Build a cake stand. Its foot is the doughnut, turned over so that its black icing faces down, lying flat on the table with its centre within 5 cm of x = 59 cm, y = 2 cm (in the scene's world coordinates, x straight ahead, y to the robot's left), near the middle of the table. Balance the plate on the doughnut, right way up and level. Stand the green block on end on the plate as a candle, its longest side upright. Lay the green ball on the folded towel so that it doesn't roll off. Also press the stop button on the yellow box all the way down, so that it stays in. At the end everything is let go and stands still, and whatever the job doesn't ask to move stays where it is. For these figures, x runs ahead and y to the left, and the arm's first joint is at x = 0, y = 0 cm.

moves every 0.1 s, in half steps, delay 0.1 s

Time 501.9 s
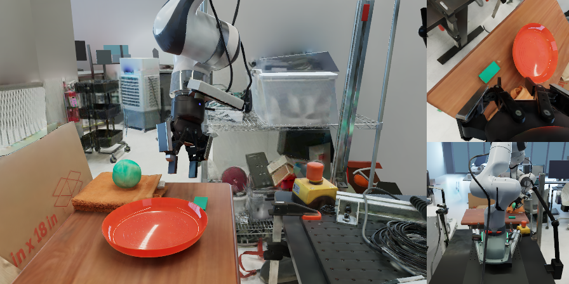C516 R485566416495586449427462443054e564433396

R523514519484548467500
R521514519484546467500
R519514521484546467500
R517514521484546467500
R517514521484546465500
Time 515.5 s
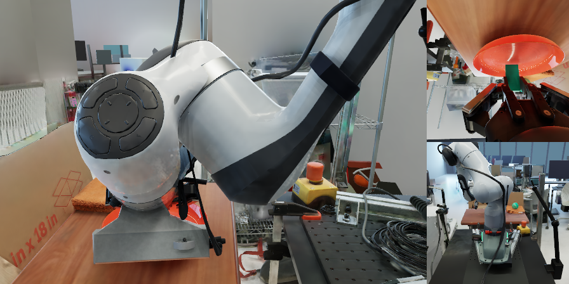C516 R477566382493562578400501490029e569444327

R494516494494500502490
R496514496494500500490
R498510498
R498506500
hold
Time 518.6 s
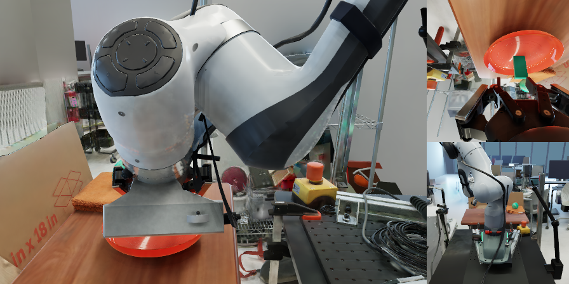C516 R484559380495570571400502492056e575433333

R588484545475510489500
R589488549471510489500
R587488550468510492500
R587486548468510492500
R587484548468510492500
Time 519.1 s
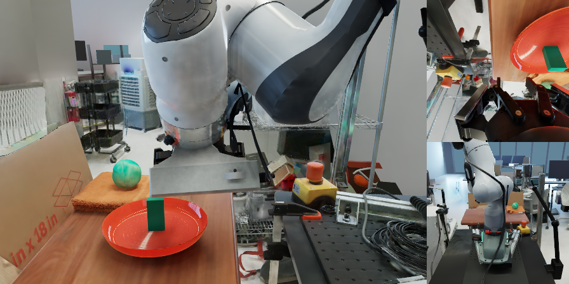C516 R500558391505578562400509498056e580423345

R584482546468510492500
R582482544466510494500
R582482544466510494500
R580482546466510494500
R580482546468510494500
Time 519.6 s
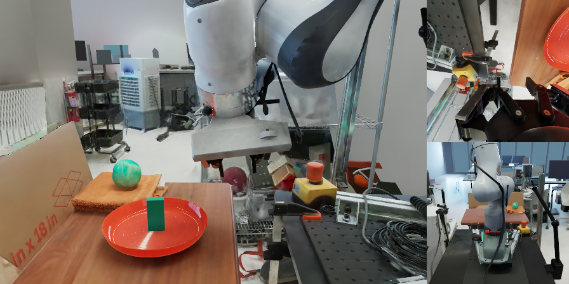C516 R516557401515587547401516502056e587414360

R579482546468512496500
R577480546468512496500
R577480546470512496500
R575478548470512494500
R577478550470512494500
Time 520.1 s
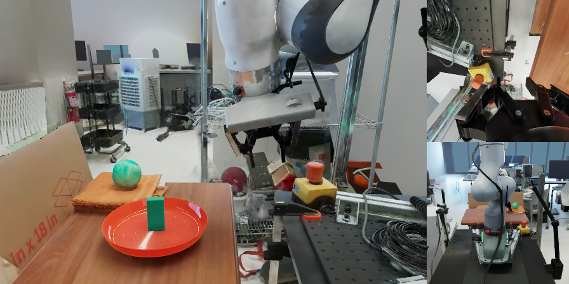C516 R531556411522593531403522504056e597410375

R579476552472512491500
R579474554472512491500
R577474554474512491500
R571474550476512493500
R552476539480510495500
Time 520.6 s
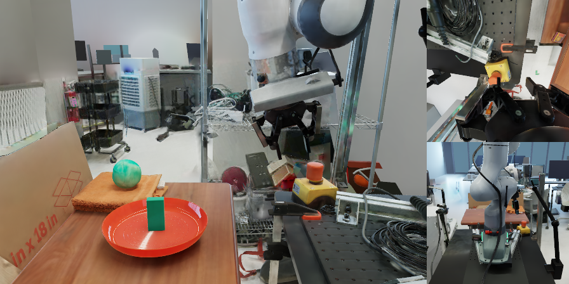C516 R547555421529595513404529505056e607408385

R544478534484510495500
R536480530486508495500
R532480532490508495500
R528480533492508494500
R524480531494508496500
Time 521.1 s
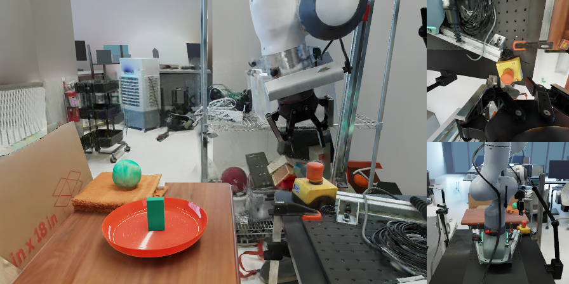C516 R554554424532595503405532504056e612408390

R518480529496508496500
R515480527496508496500
R515480527496508496500
R516480529496508496500
R514480531496508496500
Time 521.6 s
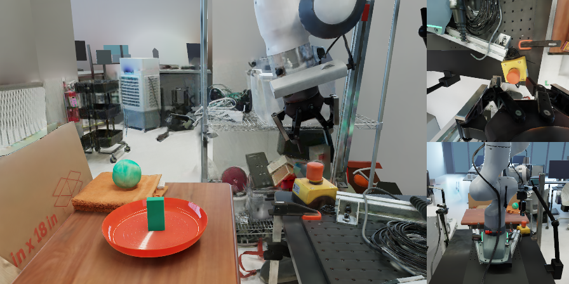C516 R558554426533594499406533505056e614408391

R510478530498506498500
R503478528500506498500
R499478526502506498500
R499478524502506498500
R499478526502506498500
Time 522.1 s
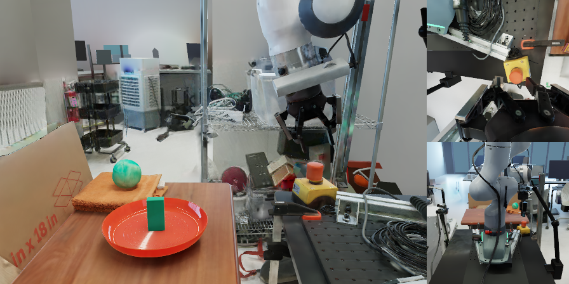C516 R559554426533594497406533504056e615408392

R499478526502506498500
R497482522
R497486514
R498494506
hold
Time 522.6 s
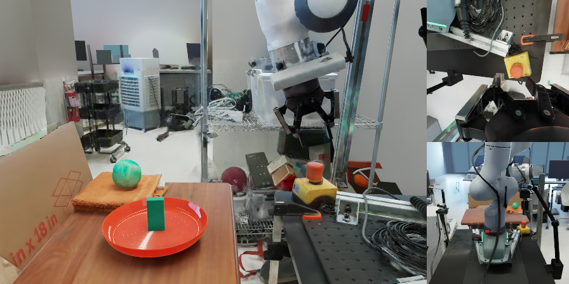C516 R559551430534594497406534507056e615408392

hold
hold
R502524498502498500460
R502542498502500500460
R500544498502500500460
